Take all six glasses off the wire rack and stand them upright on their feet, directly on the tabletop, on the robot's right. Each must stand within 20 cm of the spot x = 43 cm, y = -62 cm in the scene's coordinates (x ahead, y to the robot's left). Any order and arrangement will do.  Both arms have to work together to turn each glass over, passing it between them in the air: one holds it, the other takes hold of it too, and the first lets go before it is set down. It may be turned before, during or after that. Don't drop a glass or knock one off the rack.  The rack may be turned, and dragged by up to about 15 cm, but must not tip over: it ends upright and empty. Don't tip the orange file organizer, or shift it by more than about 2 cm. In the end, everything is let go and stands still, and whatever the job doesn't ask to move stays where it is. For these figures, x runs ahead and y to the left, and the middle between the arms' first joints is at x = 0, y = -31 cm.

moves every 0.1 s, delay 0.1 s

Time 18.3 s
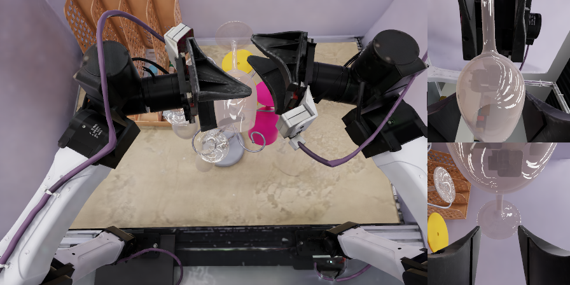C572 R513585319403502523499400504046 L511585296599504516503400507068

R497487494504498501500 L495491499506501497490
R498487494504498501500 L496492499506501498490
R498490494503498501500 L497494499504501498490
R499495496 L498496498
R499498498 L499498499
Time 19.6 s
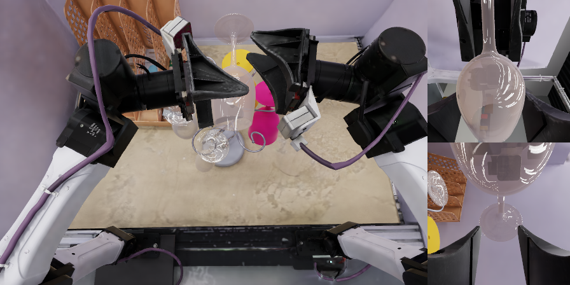C572 R513582317402500521500400500046 L510582296599500515500400501068

R483499498499494500500
R482502501498494500500
R484505503498496499500
R487505503498497499500
R489504502498498500500
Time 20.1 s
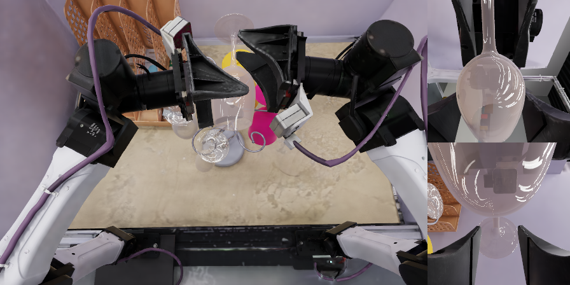C572 R507580317401499514501400499046 L510582296599500515500400501068

R491504502498498500500
R490505503498498499500
R492505503
R494505503
R495507502497499499500
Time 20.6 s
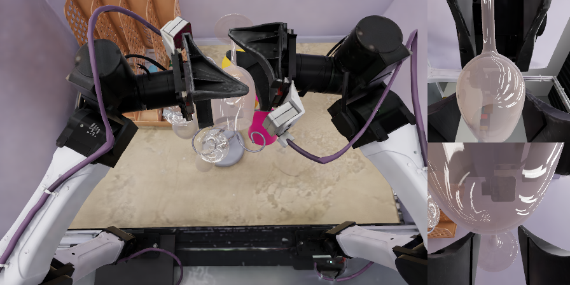C572 R504580317401499511501400498046 L510582296599500515500400501068

R497507503
R497507503
R498507503
R498506502
R498505502
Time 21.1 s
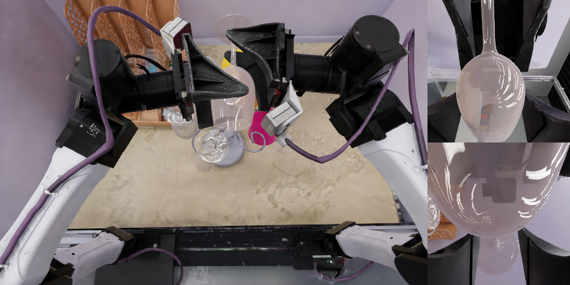C572 R503580317401499511501400499046 L510583296599500515500400501068

R498505502
R499505502
R499505502
R500504501
R500503501
R500503500
R500503500
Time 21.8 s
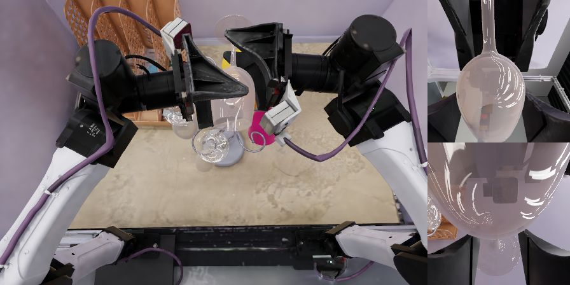C572 R503581317401499511501400499046 L510583296599500515500400502068

hold
hold
hold
hold
hold
R500502500500500500460
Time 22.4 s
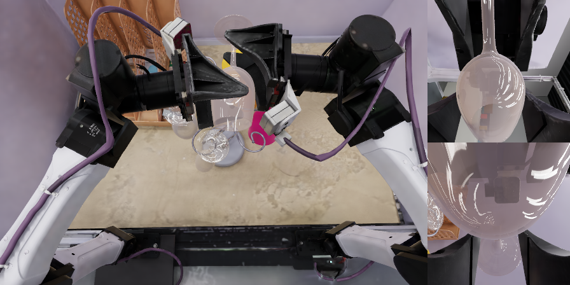C572 R502581317401500511500400501046 L510583296599500515500400502068

R500503500500500500460
R500503500500500500467
R501502500501500500492
R501502500501500500492
R500502500501500500493
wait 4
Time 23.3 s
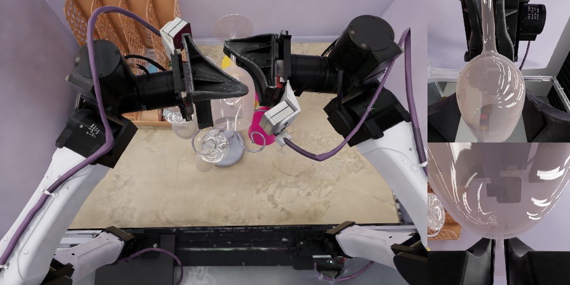C572 R502582317401500510500400501009 L510582296599500515500400502068

hold
hold
hold
hold
L500499500501500500522
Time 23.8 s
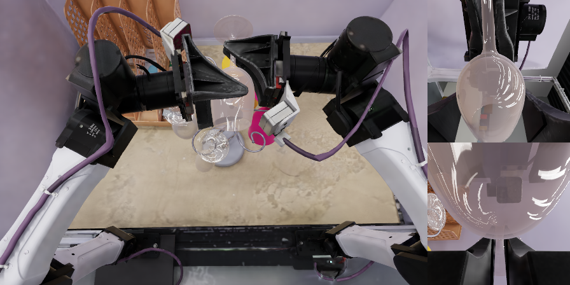C572 R502582317401500510500400501009 L510583296599501515500400502068

L500499500501500500522
L500499500501500500521
R501496499 L500498500
R501495499
R501495499
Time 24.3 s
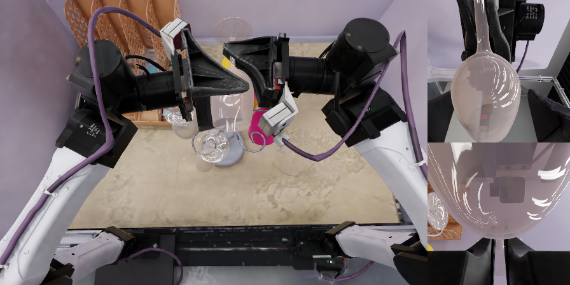C572 R502583318401501510499400501009 L510583296599501515500400502088

R501495499
R511495498 L491499498501497500500
R520495497 L481499496502495500500
R534497499499501501493 L468500492503491499500
R545500500496501501493 L459503489503487500500
R538500498496501501493 L468505491502490500500
R531506504491500502493 L480510487506489503500
R525513510486500502493 L490519485509488506500
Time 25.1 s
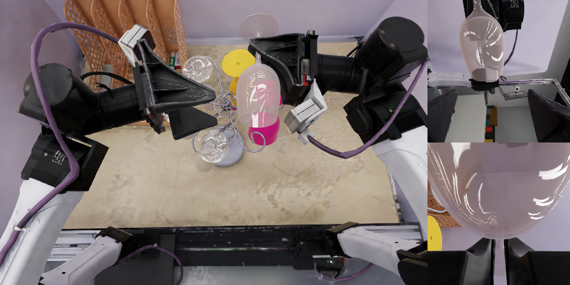C572 R515583319401500514500400503009 L497579290596496527498400492088

R525520519481502503493 L497530483510485510500
R528523526479504503493 L499531480513484513500
R525526529478504504493 L501530478515484515500
R522530531476503504493 L499534483515483516500
R522533531476504505493 L496539488514482518500
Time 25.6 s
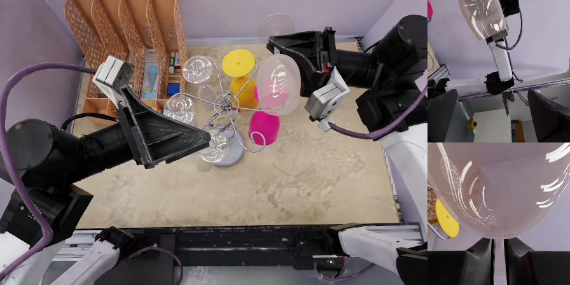C572 R524588326402500518504402521009 L496582279592497539508404474088

R522532531476504505493 L494541491513481520500
R522532529477504505493 L493541493513481521500
R522532529478504506493 L492541495514481522500
R522535529477505506493 L492544499514481523500
R522538528477505506493 L492544503514480524500
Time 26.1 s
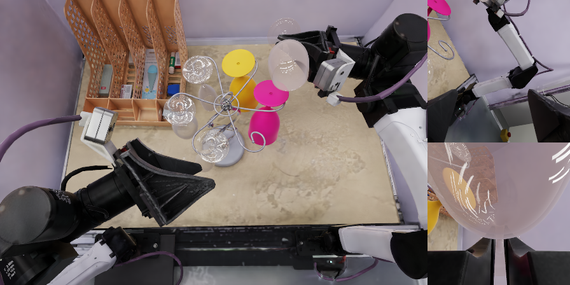C572 R531599337403501524511412545009 L494589268585502552528415456088

R521539528478505506493 L492544507514480524500
R521541527478505507493 L494546511515480525500
R516531519484503505493 L493538514511482520500
R515532518484503505493 L494537514511483519500
R516532518485503506493 L495536513512484519500
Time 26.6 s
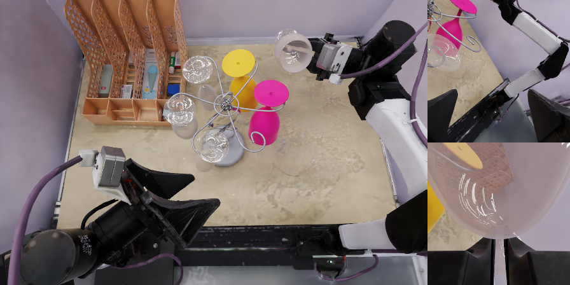C572 R538613347405502530519426565009 L493599265576509565552432448088

R514528515487503505493 L497533510510487516500
R516536517485504506493 L501535509512488516500
R516538518484504506493 L501535511513487515500
R514531515487504505493 L502531509511489513500
R516536517486505505493 L504535509512489514500
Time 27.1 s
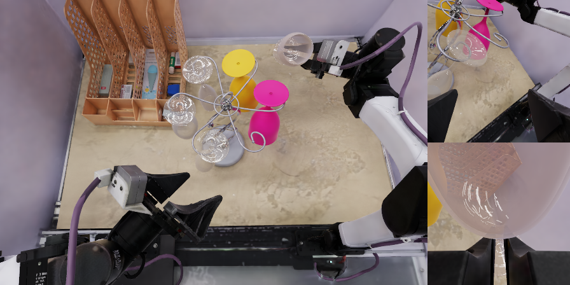C572 R542625353406501534526440576009 L493613267565513575571453447088

R517538517485505506493 L504537511513488513500
R516534516487505506493 L506538509512490513500
R517538516487505506493 L505543507512490513500
R518539516487506506493 L504541507512490512500
R517535515488505506493 L502540506512491511500
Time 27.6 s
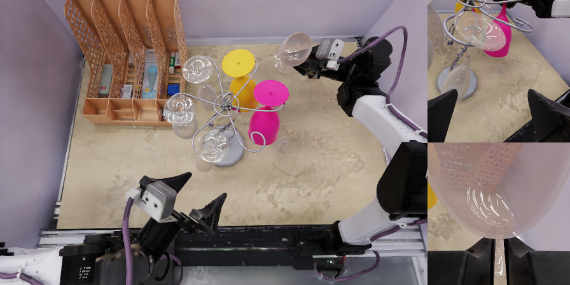C572 R545636357407502536531453583009 L494624269555511583581470450088

R518537516487506506493 L500542506512491511500
R519540516486507506493 L498542506512491511500
R518536514488506506493 L497538504511492509500
R519539515487507506493 L495536502510492508500
R520541516486507506493 L493534501510493507500
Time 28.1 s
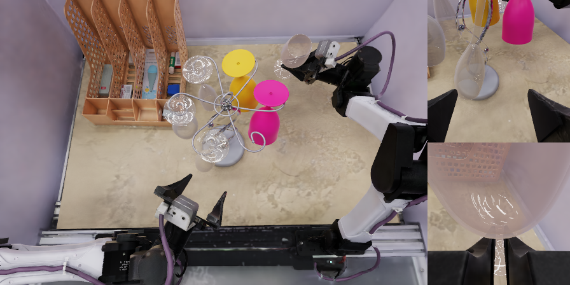C572 R550651362409502541538470587009 L494643272545507589589492455088

R518536515488506505493 L492529500508494506500
R519536516487506505493 L490527501507494505500
R520534518488507505493 L490524501507494504500
R519525518491506504493 L491523500506495504500
R519526518492506503493 L491521500505496504500
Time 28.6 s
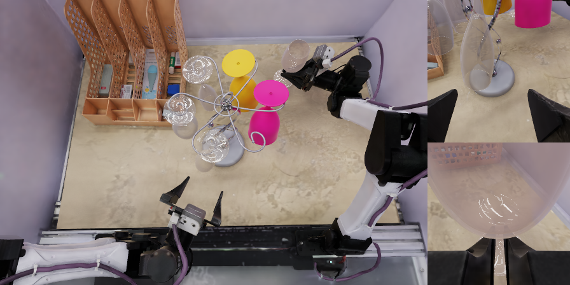C572 R554666366411506544543487589009 L491653272539503592592504461088

R517524516493505503493 L493514500504496502500
R515522515493505502493 L492511501503496500500
R514521513493504502493 L493512500502497501500
R512514510495504501493 L494510500
R511512508497503501493 L495508500501498501500
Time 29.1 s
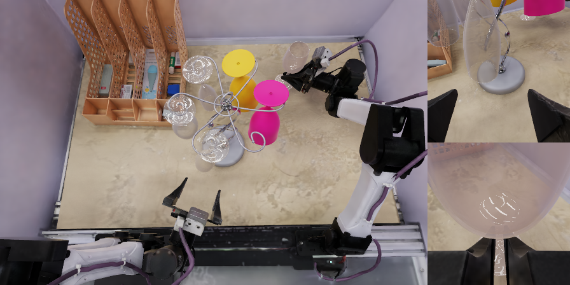C572 R557676370412508547547497588009 L490658273535500594593509466088

R510511506497503501493 L496509501
R509512506498502501493 L496512502501498504500
R509513506498502501493 L496511503501498504500
R510511507 L496510503500498504500
R510509507 L495510503500498504500
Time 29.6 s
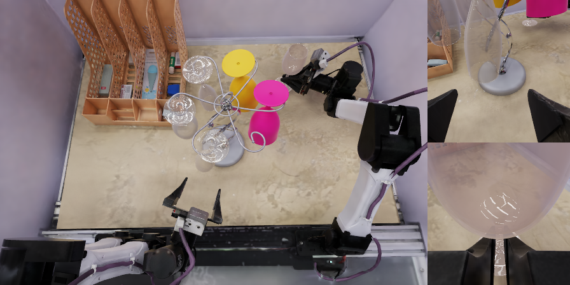C572 R558680370413509548548500588009 L490659273533498594594508468088

R510508507500502501493 L495510504500497504500
R509505506 L495510503500498504500
R508502506 L496510503500498504500
R508499506 L496507502500499503500
R508498506503502500493 L496507501500499503500
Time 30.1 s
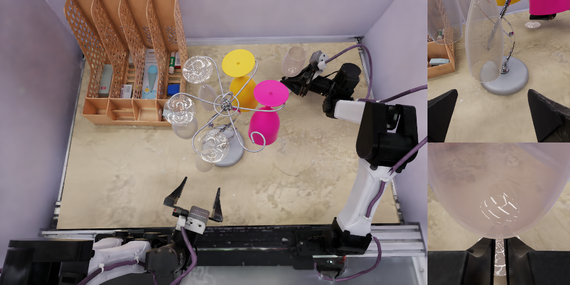C572 R558683370413510548548503587009 L490660274531498595595509469088

R508498506503502500493 L497508501500499503500
R508498506503502500493 L497508501500499504500
R507498505 L497508501500499504500
R506499504 L496505500
R502499502 L497504500
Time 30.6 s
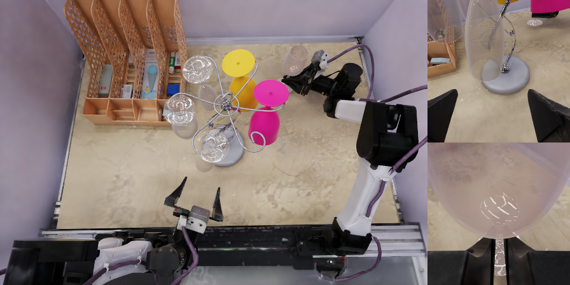C572 R560683372413509549550501587009 L489661274530499595595510470088

L498503500
hold
hold
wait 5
R499505499 L501501507500497501500
R500508499 L503501515501494502500
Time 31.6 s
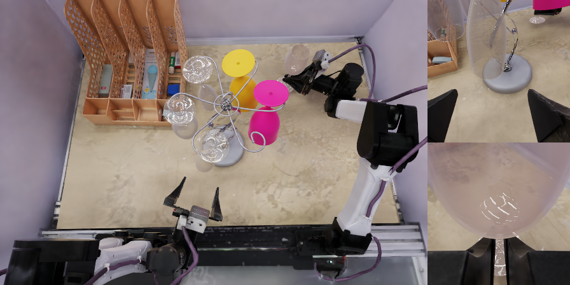C572 R561683372414508550550500586009 L489662275530499596595512471088

R500512499 L505501524501490503500
R500514499 L510496528501489500500
R500510500 L512491521501493496500
R500507500 L511490519501494495500
R500504500 L510491517501496495500
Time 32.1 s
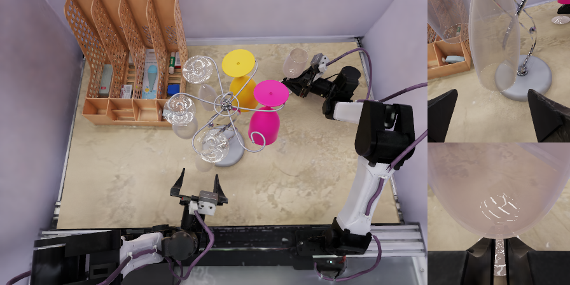C572 R561687372414509550550502586009 L488664283516501599597519484088

R499504500 L511491518502495495500
R499504500 L511491513502497495500
R500505500 L511491511502498495500
R500506500 L510489510501499494500
R500507499 L509488511501498493500
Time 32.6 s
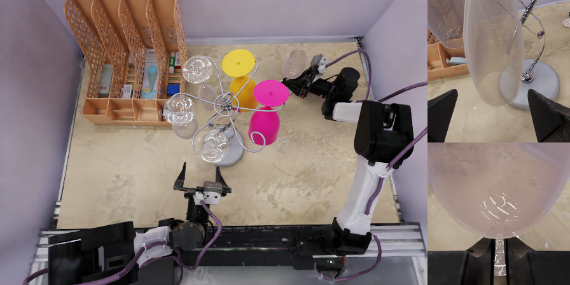C572 R561688372414508550550500586009 L488665288509500600598520491088

R500507499 L509490511501498494500
R500508498 L510492508501499495500
R500508498 L510494508501499496500
R500509498 L509495508501499496500
R500509498 L508494507501500496500
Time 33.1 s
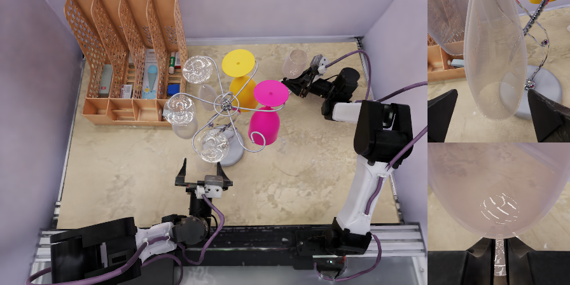C572 R561688372414508550550499586009 L489664291505500600598518496088

R500509498497500500493 L508492505501500495500
R499509498497500500493 L508492503501501495500
R499509498497500500493 L509492503501501495500
R500509498497500500493 L508492502501501495500
R500509498497500500493 L508492502501502495500
R500509497497500500493 L507494502501502496500
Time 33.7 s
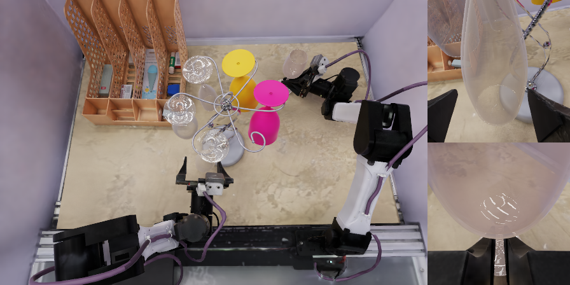C572 R561688373414507550550499587009 L489663293503499600598518497088

R500508497497500500493 L505496501501501497500
R500508497497500500493 L503497501
R500508497497500500493 L502497500
R499508497497500500493
R500508497497500500493
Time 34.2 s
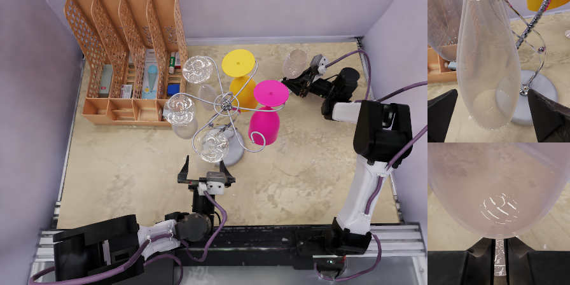C572 R561688373414507550550499587009 L491662293504499600599515496088

R500508497497500500493
R500508497497500500493
R499508497497500500493
R499508497497500500493
R500508497497500500493
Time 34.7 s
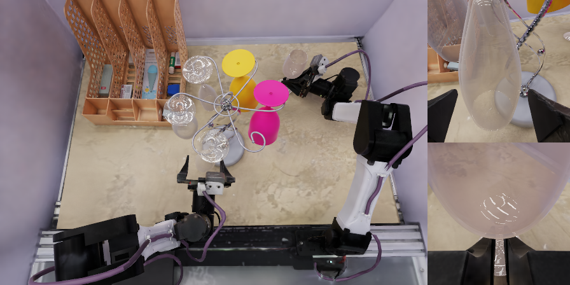C572 R561688373414507550550499587009 L491662293504498600599514496088

R500508497497500500493
R500508497497500500539 L500502500500500501460
R500508497497500500539 L500501500500500501460
R500506497497500500533 L500501500500500501460
R500494500 L500500500500500501460
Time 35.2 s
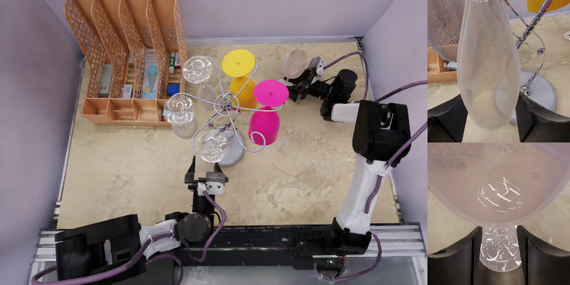C572 R561692372414510550550503586045 L491662293504498600599514496053

R500488501 L500500500500500501460
R500488501 L500500500500500501460
R500488501
R500485501 L502497499499500499490
R501482500 L504494498
R504477499 L506490497498500497490
